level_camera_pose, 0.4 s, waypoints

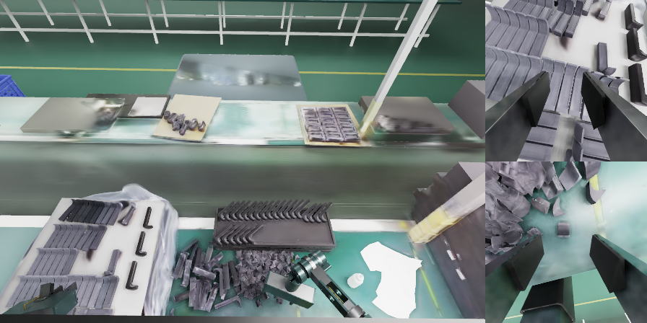R 154 932 179, 0 100 0, 93 0 -36, 51. L -551 824 179, -8 76 64, 98 -7 21, 34. Base. Camera 1003, 1 75 66, 100 -1 0
R538733295500600500593500464051 L362706295492576564598493521034 B500500500

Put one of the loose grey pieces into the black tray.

R537746294501600500593499464037
